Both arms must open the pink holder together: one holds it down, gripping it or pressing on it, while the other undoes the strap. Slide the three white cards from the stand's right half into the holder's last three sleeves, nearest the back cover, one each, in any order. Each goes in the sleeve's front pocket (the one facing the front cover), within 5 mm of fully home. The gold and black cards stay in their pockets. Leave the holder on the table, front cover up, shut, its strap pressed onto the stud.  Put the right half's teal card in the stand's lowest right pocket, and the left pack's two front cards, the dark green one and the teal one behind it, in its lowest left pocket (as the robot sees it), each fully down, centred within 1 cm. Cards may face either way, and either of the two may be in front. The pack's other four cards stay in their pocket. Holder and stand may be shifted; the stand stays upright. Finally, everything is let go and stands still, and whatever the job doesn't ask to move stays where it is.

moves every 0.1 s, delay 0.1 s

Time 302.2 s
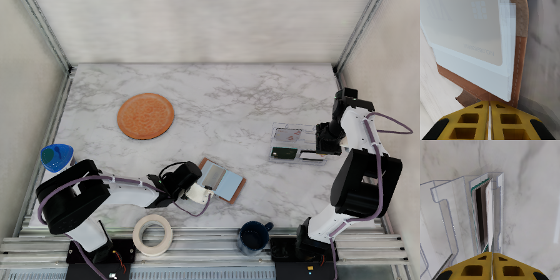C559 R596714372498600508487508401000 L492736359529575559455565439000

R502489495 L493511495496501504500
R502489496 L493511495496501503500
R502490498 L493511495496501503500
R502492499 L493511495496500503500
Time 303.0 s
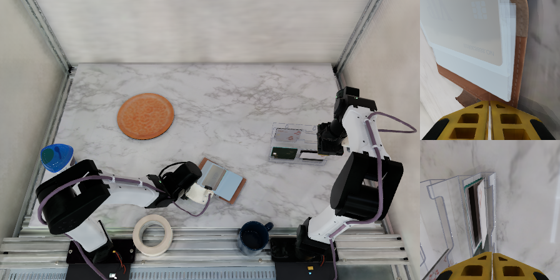C559 R596712370499600507487507401000 L492736359529575559455565439000

L493511495496500503500
R501508502497500501514 L493511495496500503500
R501513503495500502512 L493511495496501504500
R501518503494500502509 L493511495496501503500
R500518502493499502500 L493511495496501503500
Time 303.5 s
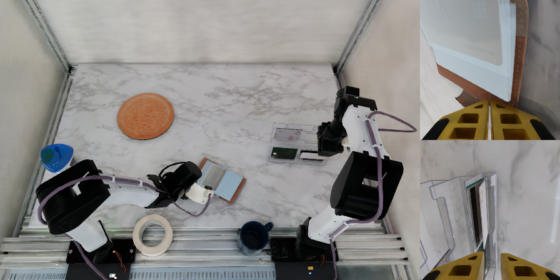C559 R596712370499600506487506401013 L492736359529575559455565439000

R500519501493499502512 L493510495496500503500
R500517502494500502512 L493511495496500503500
R500517502494500502506 L493511495496501504500
R500518502494500502500 L493511495496501503500
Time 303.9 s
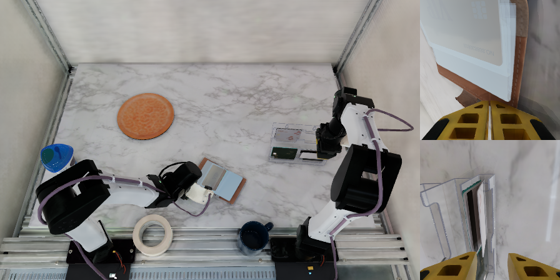C559 R596715371498600502487502401024 L492736359529575559455565439000

R500518502494500502500 L493511495496501503500
R500517502494500502500 L493511495496500503500
R500514502495500502500 L493511495496500503500
R500512501496500502500 L493510495496501504500
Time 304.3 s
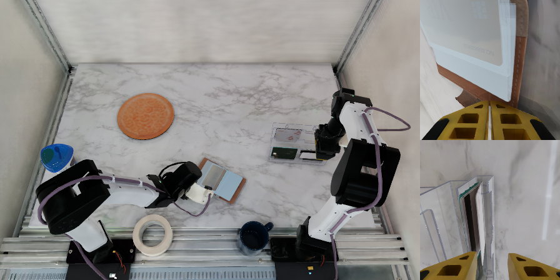C559 R597718371497600498487498401024 L492736359529575559455565439000

R499510500497500501500 L493511495496501504500
R499510500497500501500 L493511495496501503500
R499510500497500501500 L493511495496500503500
R500510499497500501500 L493510495496500503500
R500509500497500501500 L493511495496501504500
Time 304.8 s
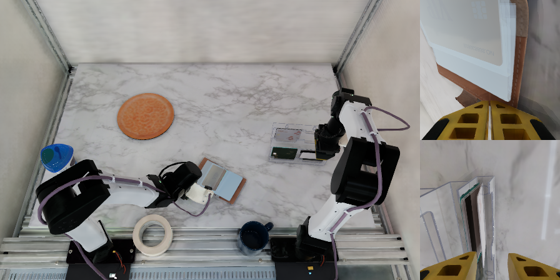C559 R597719371497600497487497401024 L492736359529575559455565439000

R499506500 L493511495496501504500
R500503501 L493511495496501503500
R500500501 L493511495496500503500
L493511495496500503500
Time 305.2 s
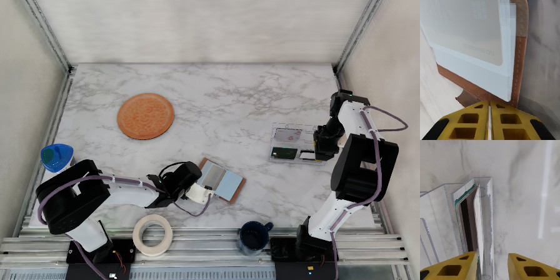C559 R597721371496600495487494401024 L492736359529575559455565439000

L493511495496501504500
R500502501 L493511495496501504500
R500504501499500501500 L493511495496501504500
R500506502 L493511495496500503500
R500508502498500501500 L493511495496500503500
R500507503498500501500 L493510495496501503500
R500506504 L493510495496501503500
R500504504 L493511495496501504500
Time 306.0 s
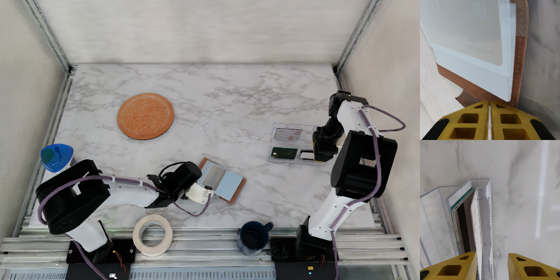C559 R597723371495600492488491401024 L492736359529575559455565439000

R499504501 L493511495496500503500
R499503501 L493511495496500503500
R499503501 L493511495496501504500
R499503501 L493511495496501504500
R500503500 L493511495496501503500
R500503500 L493511495496500503500
R499503500 L493511495496500503500
R499503500 L493511495496501504500
R499503500 L493511495496501503500
R499503496 L493511495496501503500
R499502492498500501500 L493511495496500503500
R498502488 L493511495496500503500
R497502483 L493511495496501504500
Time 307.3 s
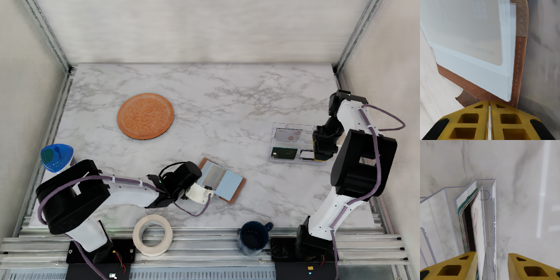C559 R597723372495600493488492401024 L492736359529575559455565439000

R497502481 L493511495496501504500
R496501478497500501500 L493511495496501504500
R496500477495500502500 L493510495496500503500
R496500474494500502500 L493511495496500503500
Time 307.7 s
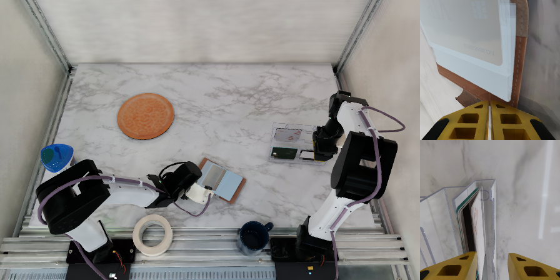C559 R597723372496600495488494401024 L492736359529575559455565439000

R496500473494500502500 L493511495496501503500
R496499471494500502500 L493511495496501504500
R496499474494500502500 L493511495496501504500
R496499477494500502500 L493511495496500503500
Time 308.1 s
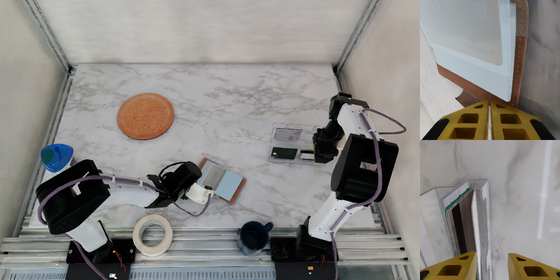C559 R597723370496600494488494401024 L492736359529575559455565439000

R496499479494500502500 L493511495496500503500
R496498480495500502500 L493511495496501504500
R500500500500500500500 L493511495496501504500
L493510495496501503500
L493511495496500503500
L493511495496500503500
L493511495496501504500
L493511495496501504500
L493511495496501503500
L493511495496500503500
L493511495496500503500
L493511495496501503500
L493511495496501503500
L493511495496501504500
R500493500 L493511495496500503500
R500487500 L493511495496500503500
R500488500507500498500 L493511495496501503500
R500489502513500496500 L493511495496501504500
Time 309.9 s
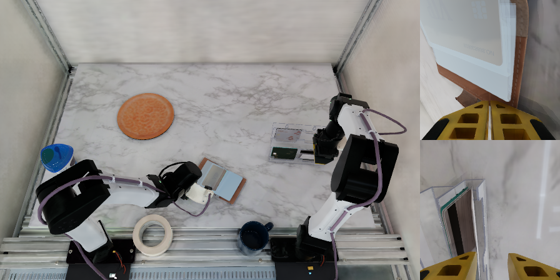C559 R596723369496600494488493401024 L492736359529575559455565439000

R499492502520500495500 L493511495496501504500
R500491507525500493500 L493511495496500503500
R502491513521500494500 L493511495496500503500
R503490517516500496500 L493511495496501504500
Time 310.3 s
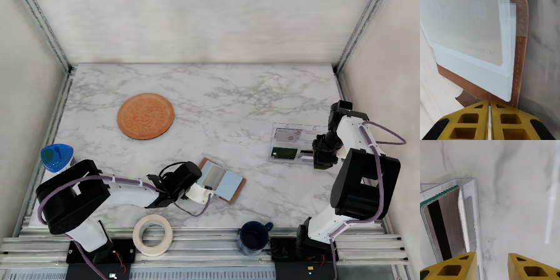C559 R595723365499600505488504401024 L492736359529575559455565439000

R504491517511501497500 L493511495496501503500
R502492512508501498500 L493511495496501503500
R501492509507501499500 L493511495496500503500
R501492507506501499500 L493511495496500503500
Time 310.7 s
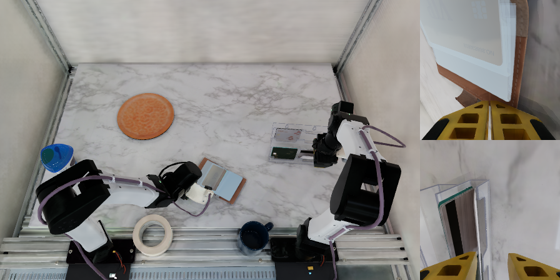C559 R596722368501599511488511401024 L492736359529575559455565439000

R500493506506500499500 L493511495496501504500
R499494504504500499500 L493511495496501503500
R500497502 L493511495496501503500
R499499501 L493511495496501503500
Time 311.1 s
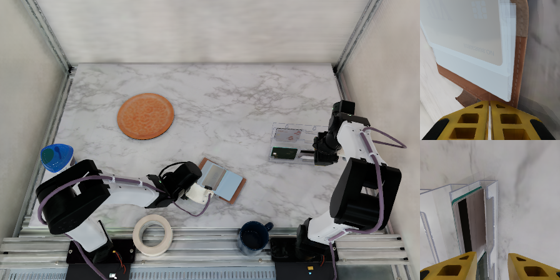C559 R597721369502599516488516402024 L492736359529575559455565439000

L493511495496500503500
L493511495496500503500
R499504501499500501500 L493511495496501504500
R499507502497500501500 L493511495496501503500
R499510502496500502500 L493511495496501504500
R499513502495500502500 L493511495496500504500
R499513502495500502500 L493511495496500503500
R499512503495500502500 L493511495496501503500
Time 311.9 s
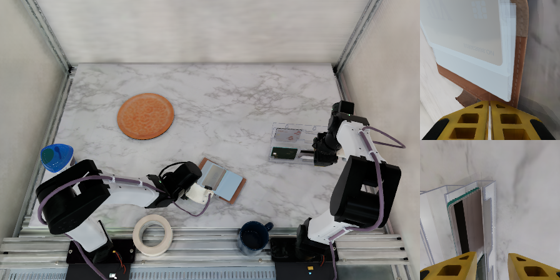C559 R597722369502599514488514402024 L492736359529575559455565439000

R499512504495500502500 L493511495496501503500
R499512504495500502500 L493511495496501504500
R499508505497500501500 L493511495496501503500
R500503506 L493510495496500503500
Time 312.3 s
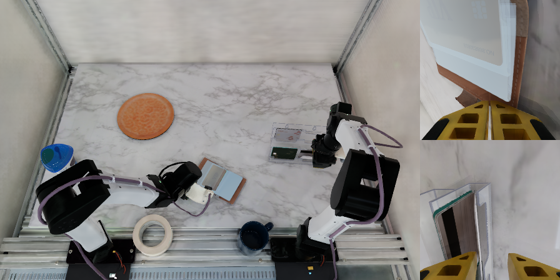C559 R596726368501600509487509401024 L492736359529575559455565439000

R500501506 L493511495496500503500
R500501506 L493511495496501504500
R500501506 L493511495496501504500
R500501506 L493511495496501504500
R499501505 L493510495496500503500
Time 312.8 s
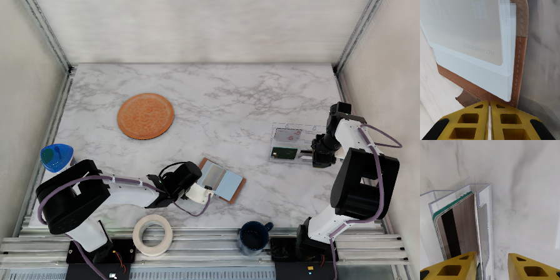C559 R597726369500600509487509401024 L492736359529575559455565439000

R499501503 L493511495496500503500
L493510495496501503500
L493511495496501504500
L493511495496501504500
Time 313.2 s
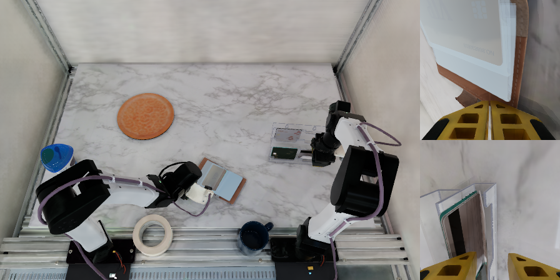C559 R596726370500600509487509401024 L492736359529575559455565439000

L493511495496500503500
L493510495496500503500
R500500500500500500490 L493511495496501504500
R500500501500500500490 L493511495496501503500
R500500502500500500489 L493511495496501503500
R500500502500500500494 L493511495496500503500
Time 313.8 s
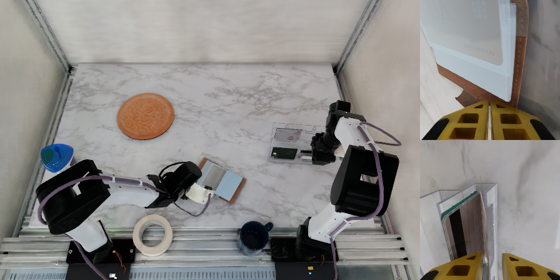C559 R597726370500600509487509401013 L492736359529575559455565439000

R500500502500500500490 L493510495496500503500
R500500502500500500493 L493511495496501504500
L493511495496501504500
R499501498 L493511495496500503500
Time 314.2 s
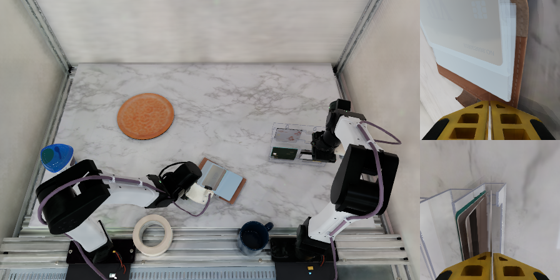C559 R597726372500600510487510401000 L492736359529575559455565439000

R500500499 L493511495496500503500
L493511495496501504500
L493511495496501504500
L493511495496501503500
L493511495496500503500
L493511495496500503500
L493511495496501504500
L493511495496501504500
L493511495496501504500
L493510495496500503500
L493511495496500503500
R499486497 L493511495496501504500
R499472496 L493511495496501504500
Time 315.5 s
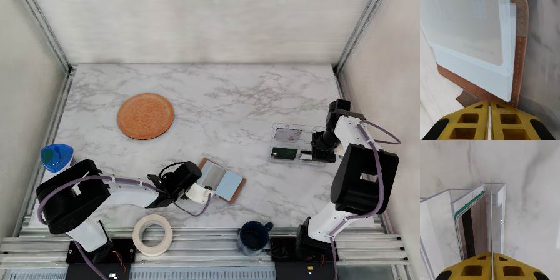C559 R597726371500600509487509401000 L492736359529575559455565439000

R499460495 L493511495496501503500
R499454492 L493511495496500503500
R499465490 L493510495496500503500
R498478489 L493511495496501504500
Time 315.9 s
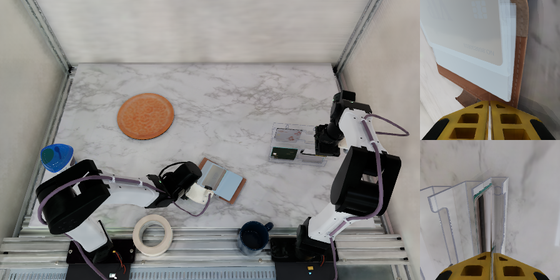C559 R597716373500600509487509401000 L492736359529575559455565439000

R499490489 L493511495496501504500
R499494492 L493511495496501503500
R500494495 L493511495496500503500
R501493497 L493511495496500503500
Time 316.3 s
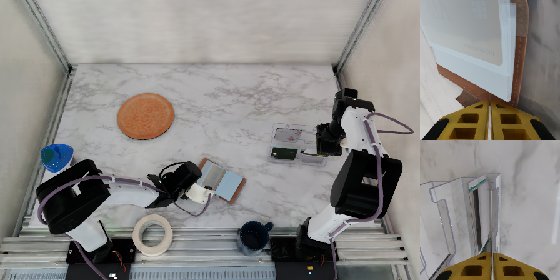C559 R596714371499600507487507401000 L492736359529575559455565439000

R501494497 L493511495496501504500
R501496498 L493511495496501503500
R501499498 L493511495496501503500
R501502498 L493511495496500503500
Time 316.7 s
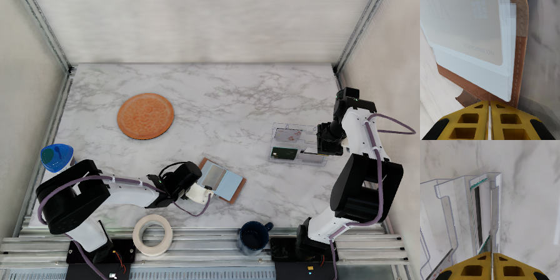C559 R596712370500600510487509401000 L492736359529575559455565439000

R500502499 L493511495496500503500
R500502499 L493511495496501504500
R500502499 L493511495496501504500
R500502499 L493511495496501503500
R500502499 L493511495496500503500
R500502499 L493511495496500503500
L493511495496501504500
L493511495496501503500
L493511495496501503500
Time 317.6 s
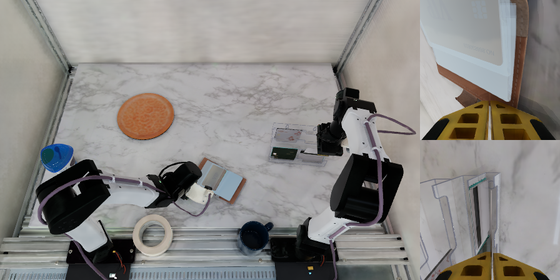C559 R596712370500600509487509401000 L492736359529575559455565439000

L493511495496500503500
L490510498496500504500
L486510500496501504500
L483510502496501504500
L480510504496500504500
L480510503496499504500
L478510504497499505500
L475510505498498506500
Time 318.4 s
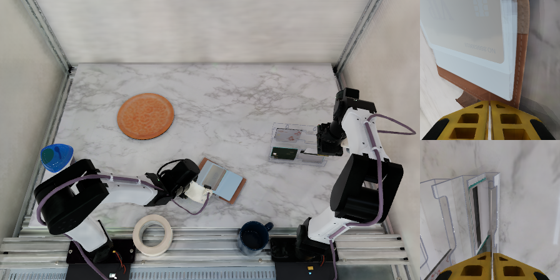C559 R596712370500600509487509401000 L492736360532577556454564438000

L474510506498497506500
L472510507499496507500
L469510509499496508500
L467510510500495508500
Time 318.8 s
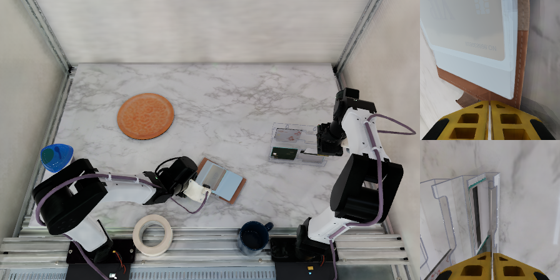C559 R596712370500600509487509401000 L492736360535577553454563438000

L468510509500494508500
L470510506501494509500
L471510505501494509500
L471510505501494509500
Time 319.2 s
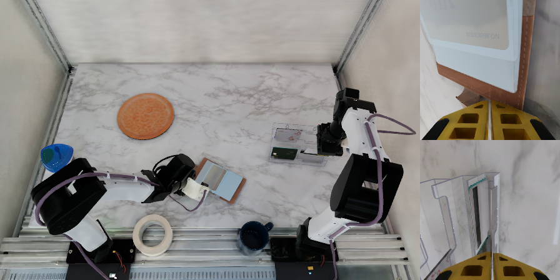C559 R596712370500600509487509401000 L491736361536577553454564438000

L471510505500494509500
L471510505500494509500
L472510505500494509500
L472510505500494509500
L479507503501495507500
L487505502501497504500
L493502501501498502500
L498499499502500500500
L500491499504499498500
L501484498506499496500
L505483495506499495500
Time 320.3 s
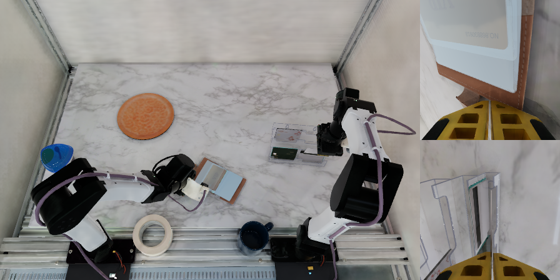C559 R596712370500600509487509401000 L491736361536577553453564439000

L510481493505499494500
L513481495505499494500
L515481496504498493500
L515481497504498492500
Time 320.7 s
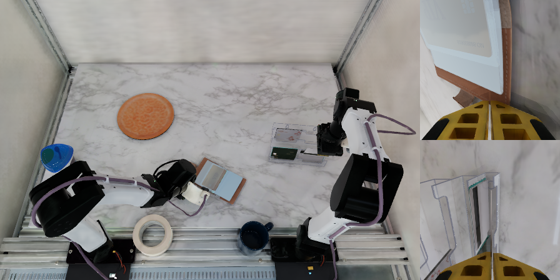C559 R596712370500600509487509401000 L491736358534576555452564441000

L516481497504498492500
L517481498503498491500
L518481498503499491500
L520481499503499491500
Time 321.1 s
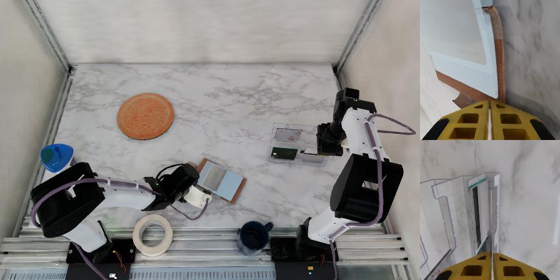C559 R596712370500600509487509401000 L492736356533576556452565441000

L519481500503500491500
L518481502503500491500
L517481504503500491500
L517481504503500491500
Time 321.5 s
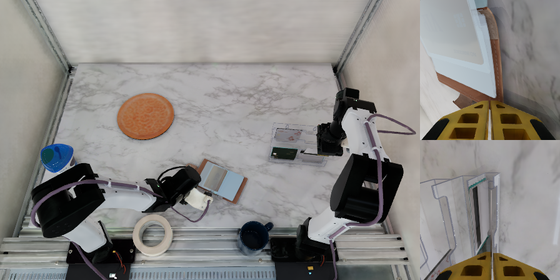C559 R596712370500600509487509401000 L493736355533576556452565441000

L517481504503500491500
L517481504503500491500
L516481505503500491500
L514481506503499492500
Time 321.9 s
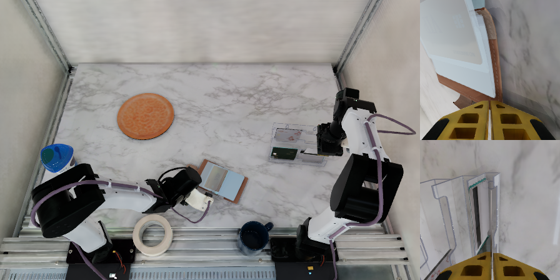C559 R596712370500600509487509401000 L494736354534576556452565441000

L512483507503499492500
L510485506503500493500
L507488505502500495500
L505491504502500496500
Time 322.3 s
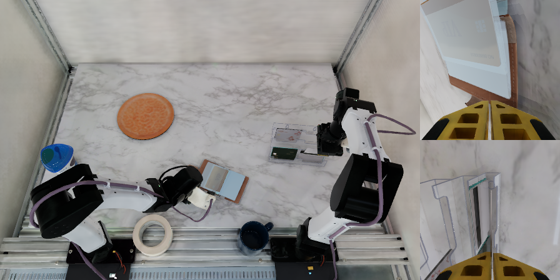C559 R596712370500600509487509401000 L496733355537574556455567441000

L502495504
L500498502
hold
hold
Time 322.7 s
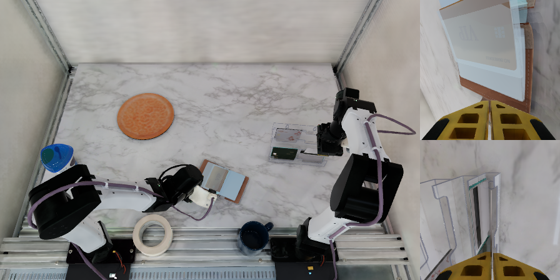C559 R596712370500600509487509401000 L498731355540572557458570442000

L498502500
L498502500
L498502499
L498502499
L498502499
L498502499
L498502499
L498502499
L498502499
L498502499
R485500501506494502500 L504506497499500502500
R470500503511489504500 L510510496499500503500
R457497503517484506500 L511514497498499504500
